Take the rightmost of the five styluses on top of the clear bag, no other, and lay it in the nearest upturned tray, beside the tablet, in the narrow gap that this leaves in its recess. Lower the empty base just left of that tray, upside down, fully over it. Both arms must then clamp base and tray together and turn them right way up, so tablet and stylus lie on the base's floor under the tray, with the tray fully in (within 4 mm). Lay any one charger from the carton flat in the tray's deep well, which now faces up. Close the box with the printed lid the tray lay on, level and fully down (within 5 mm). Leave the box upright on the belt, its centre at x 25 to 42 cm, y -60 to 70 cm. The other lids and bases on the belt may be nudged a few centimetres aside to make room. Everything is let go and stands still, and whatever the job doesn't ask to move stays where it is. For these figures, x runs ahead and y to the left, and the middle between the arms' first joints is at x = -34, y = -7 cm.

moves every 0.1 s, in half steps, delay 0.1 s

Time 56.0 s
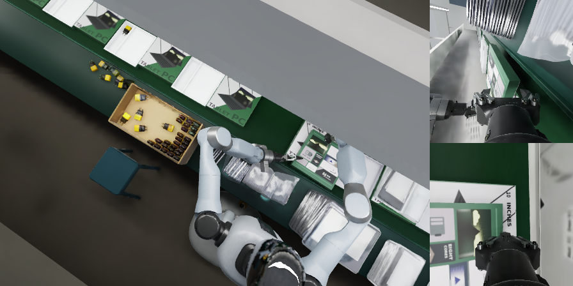C579 R667827322517596521556473579000e640725223 L625825289594534494466594499085e496731301

R486512479495500504500
R486512479495500504500e511508489
R485512477495500504500e515506487
R483512476495502505500
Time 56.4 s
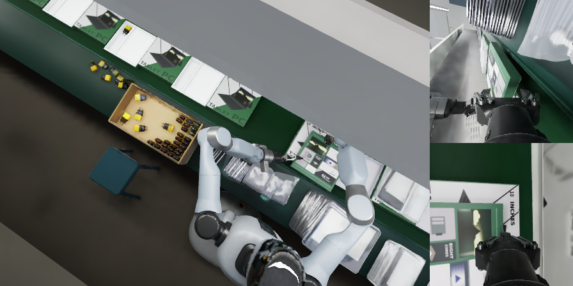C579 R666827320516597519556475579000e641725221 L625825289594534494466594499085e496731301

R483512476495502504500
R486512479
R487512485
R489512489
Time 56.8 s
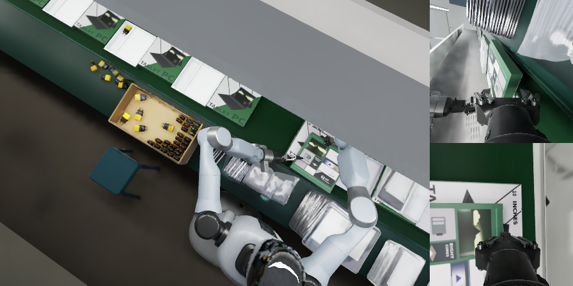C579 R666827318516597518557476579000e643724220 L625825289594534494466594499085e496731301

R490512488
R490512488
R491512490
R491512490
R490512488
R502494499497500503540 L500504492500498500474
R511476509497498503540 L501508487500496500474
